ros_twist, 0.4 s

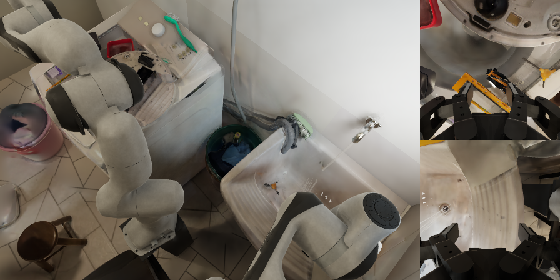R 327 -205 494, -2 -1 -100, -100 -3 2, 85. L 87 862 523, 4 2 -100, -68 -73 -4, 48. Camera 28 -81 1300, 30 35 -89, 76 -65 0

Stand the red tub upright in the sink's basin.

right_twist: {linear: {x: 0.000, y: 0.000, z: 0.000}, angular: {x: 0.00, y: 0.00, z: 0.00}}
right_gripper: {position: 0.085}
left_twist: {linear: {x: 0.107, y: 0.018, z: 0.059}, angular: {x: 0.14, y: -0.14, z: -0.96}}
left_gripper: {position: 0.048}
